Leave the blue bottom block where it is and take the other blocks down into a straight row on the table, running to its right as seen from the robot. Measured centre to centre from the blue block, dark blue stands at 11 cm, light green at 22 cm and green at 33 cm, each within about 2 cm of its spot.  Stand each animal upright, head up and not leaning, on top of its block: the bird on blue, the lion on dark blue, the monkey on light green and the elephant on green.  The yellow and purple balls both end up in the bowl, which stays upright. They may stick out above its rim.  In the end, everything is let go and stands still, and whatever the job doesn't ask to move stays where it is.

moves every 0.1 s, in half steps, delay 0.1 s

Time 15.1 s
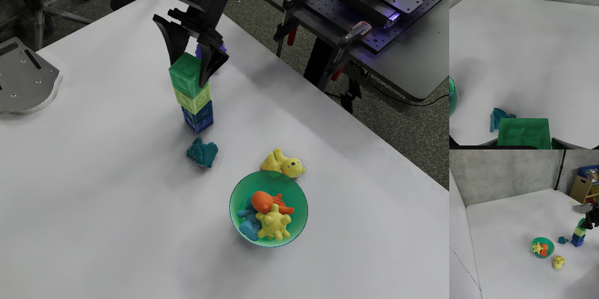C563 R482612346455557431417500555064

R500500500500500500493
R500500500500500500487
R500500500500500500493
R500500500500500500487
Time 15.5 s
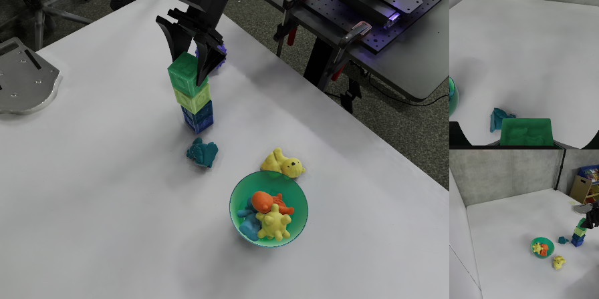C563 R482612346455557431417500555049

R500500500500500500487
R500500500500500500493
R500500500500500500487
R500500500500500500493
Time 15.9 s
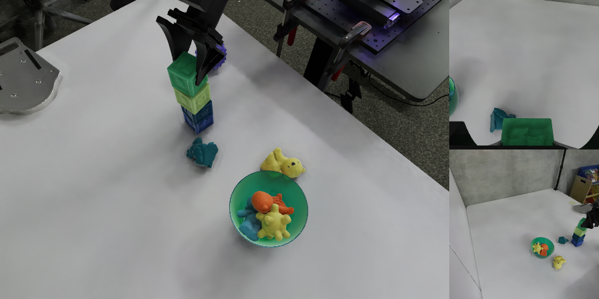C563 R482612346455557431417500555045

R500500500500500500493
R500500500500500500493
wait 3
R498482500499500504490
R497466497496500507490
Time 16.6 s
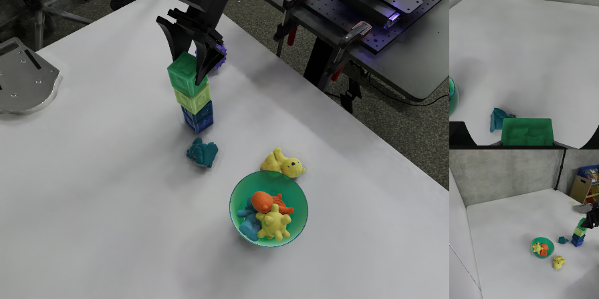C563 R482612346455557431417500555045

R489442502495502511490
R483418504492504515490
R458420521492510515490
R434422538493516513490
R420424545493520513490
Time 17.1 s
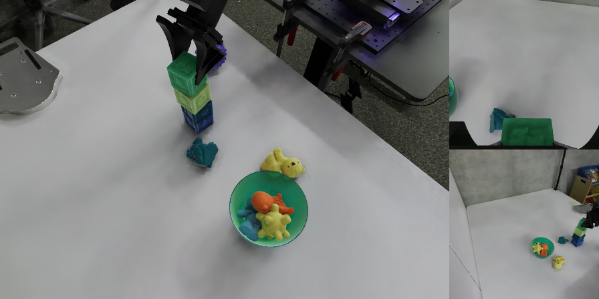C563 R481612347454557432417500556045

R403432553495524513490
R407460554496526509490
R415490556499526504490
R420508559500526500490
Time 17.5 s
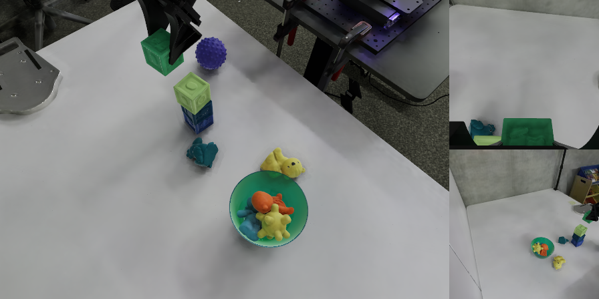C563 R469606355444553436424497564045

R419506563498526500490
R417498563498524501490
R419494565497524503490
R421494565497524505490
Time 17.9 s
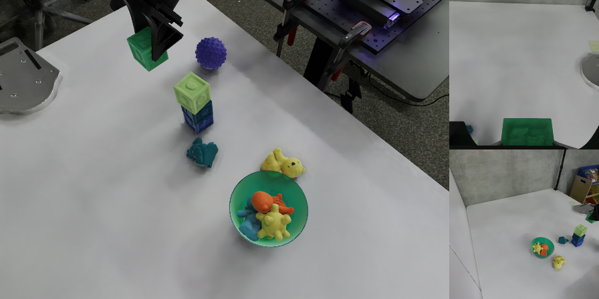C563 R459612364439556444431499573045

R427498567497524503490
R429506567499524504490
R430508570499524504490
R434510571499524504490
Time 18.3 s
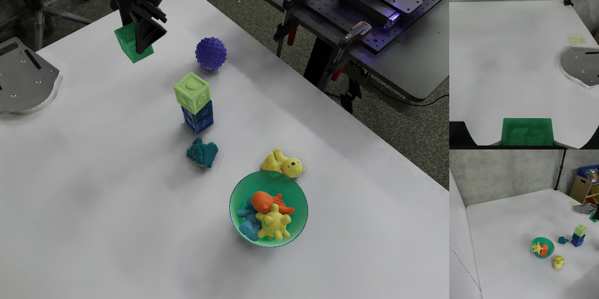C563 R449617374434556451440499580045

R435512573497522503490
R437512575497522503490
R439512574499522504490
R445516575499522504490
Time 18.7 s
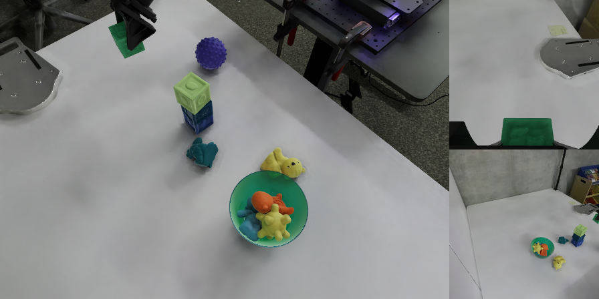C563 R442624384430557457448500585045

R448518574499522504490
R449520574499522504490
R451522577499522504490
R453522577499522506490
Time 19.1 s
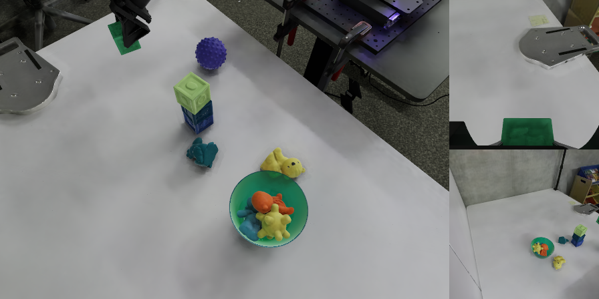C563 R436632395427559464456501590045

R453522577499522506490
R462504555499516506490
R466502547498514508490
R468498540498512508490
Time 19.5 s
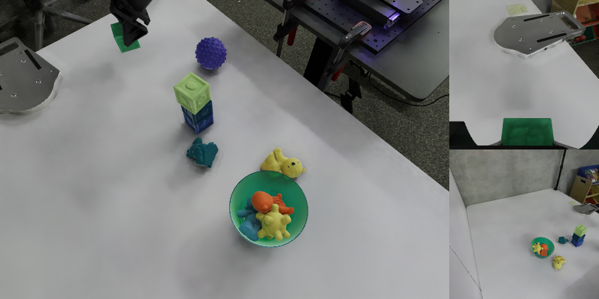C563 R433641405425560472465501594045

R468500538498512508490
R472502541498512508490
R475494535498510508490
R475492527498508508490
